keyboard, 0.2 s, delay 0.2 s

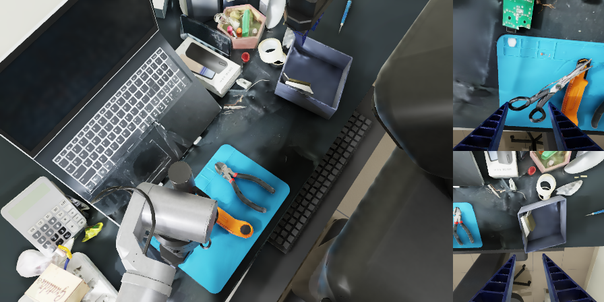R 157 708 495, 0 100 0, 58 0 81, 41. L -73 899 118, -1 100 0, 54 0 84, 61. Camera 955, 0 94 33, 100 0 0

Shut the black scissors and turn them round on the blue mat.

L> d17 s15 q8 x41
